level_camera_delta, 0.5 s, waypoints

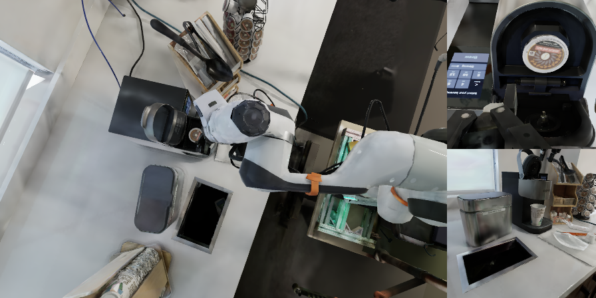R -66 780 136, -36 93 9, -23 0 -97, 64. Camera 1163, 0 99 11, 100 0 0

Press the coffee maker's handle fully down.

R488476504502500510460
